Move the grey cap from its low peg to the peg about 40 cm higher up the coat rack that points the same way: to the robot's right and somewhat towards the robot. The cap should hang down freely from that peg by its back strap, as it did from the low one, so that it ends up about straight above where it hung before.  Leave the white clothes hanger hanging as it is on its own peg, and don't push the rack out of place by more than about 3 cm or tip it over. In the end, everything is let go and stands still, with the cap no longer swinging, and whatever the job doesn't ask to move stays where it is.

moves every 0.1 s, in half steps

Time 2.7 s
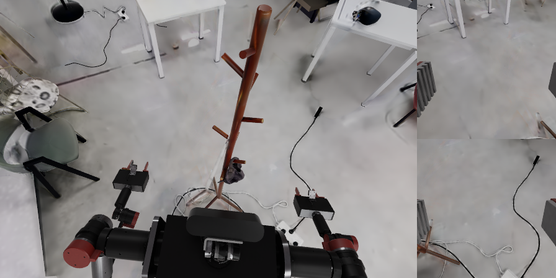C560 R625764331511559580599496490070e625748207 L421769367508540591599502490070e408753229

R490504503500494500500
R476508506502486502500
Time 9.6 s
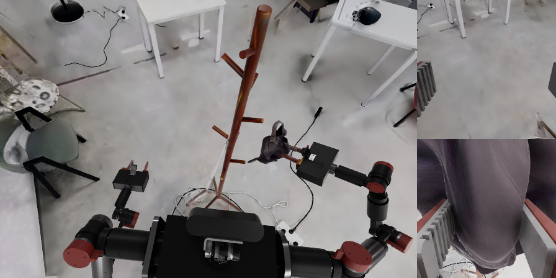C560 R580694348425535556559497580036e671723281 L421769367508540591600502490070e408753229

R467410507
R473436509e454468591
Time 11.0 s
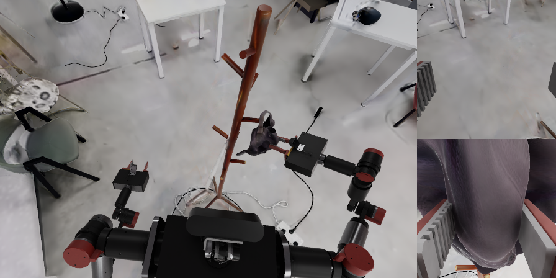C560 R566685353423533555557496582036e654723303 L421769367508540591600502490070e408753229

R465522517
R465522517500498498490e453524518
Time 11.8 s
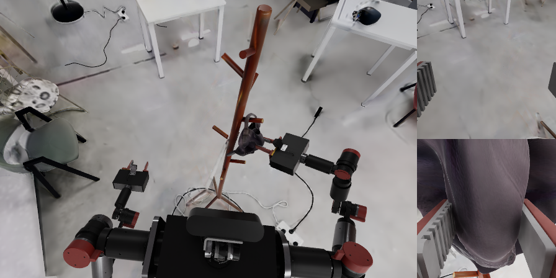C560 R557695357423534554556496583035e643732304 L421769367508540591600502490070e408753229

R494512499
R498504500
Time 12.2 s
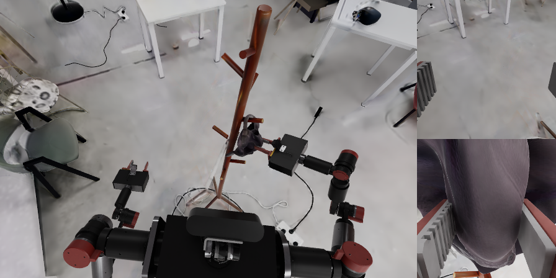C560 R556696357423534554556495583035e642734303 L421769367508540591600502490070e408753229

R500500500500500500535
R500500500500500500535
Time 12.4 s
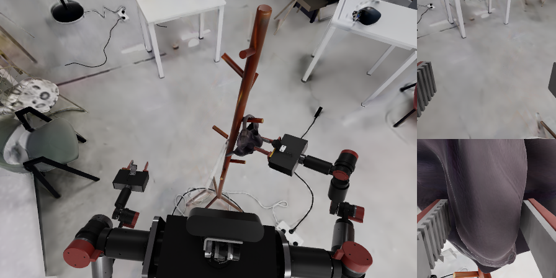C560 R556696357423534554556495583043e642734303 L421769367508540591600502490070e408753229

R500500500500500500526
R500500500500500500514
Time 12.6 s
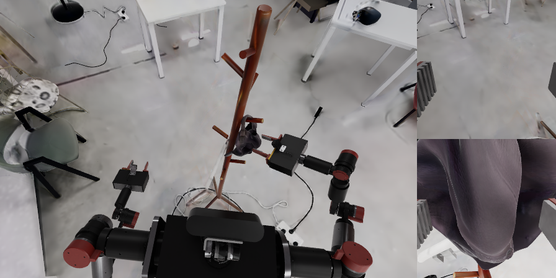C560 R556696357423534554556495583068e642734303 L421769367508540591600502490070e408753229

hold
hold
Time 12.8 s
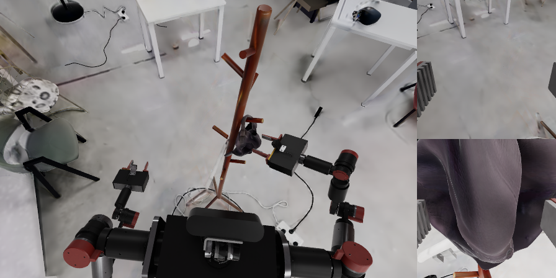C560 R556696357423534554556495583069e642734303 L421769367508540591600502490070e408753229

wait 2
R515494489
R532486477
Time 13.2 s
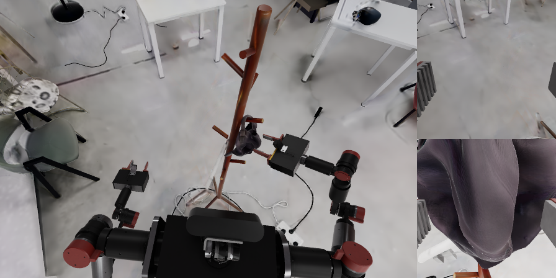C560 R557695357423533554556495583069e642734303 L421769367508540591600502490070e408753229

R549480467
R559476460
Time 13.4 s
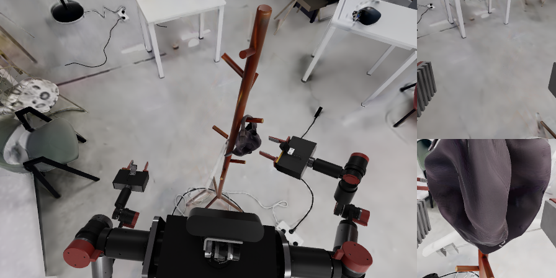C560 R562693353423533554556495583069e645733302 L421769367508540591600502490070e408753229

R549480469e518490494
R534486479e506494499
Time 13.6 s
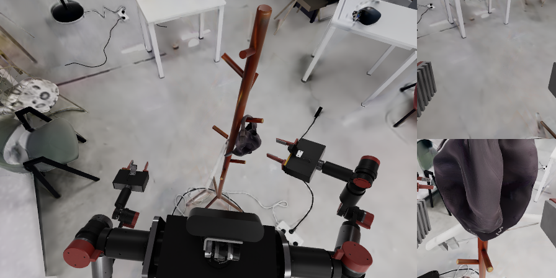C560 R568690349423533554556495583069e648731300 L421769367508540591600502490070e408753229

R515492489
R504498496
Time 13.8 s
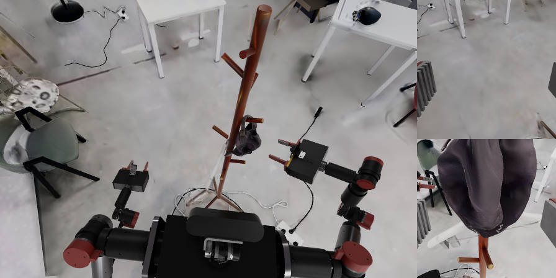C560 R569690348423533554556495583069e648731300 L421769367508540591600502490070e408753229

hold
hold
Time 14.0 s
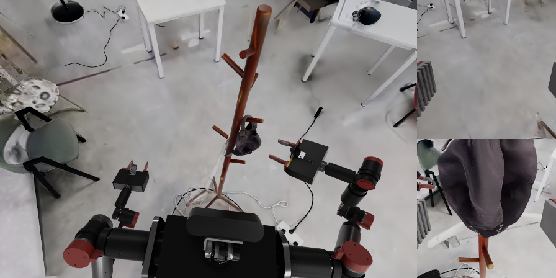C560 R569690348423533554556495583069e648731300 L421769367508540591600502490070e408753229

hold
hold
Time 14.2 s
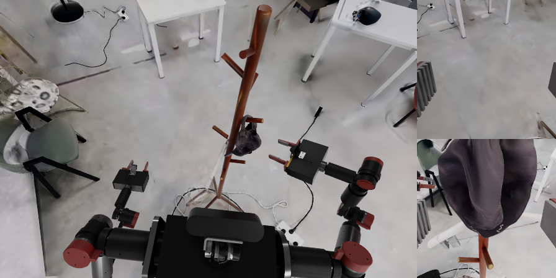C560 R569690348423533554556495583069e648731300 L421769367508540591600502490070e408753229

hold
hold
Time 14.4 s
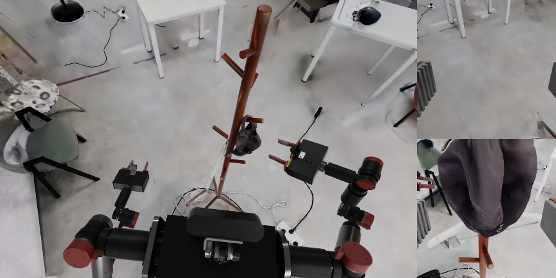C560 R569690348423533554556495583069e648731300 L421769367508540591600502490070e408753229

hold
hold
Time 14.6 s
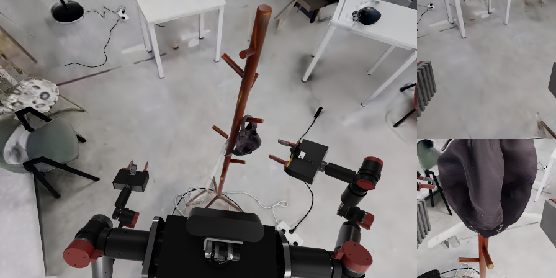C560 R569690348423533554556495583069e648731300 L421769367508540591600502490070e408753229

hold
hold
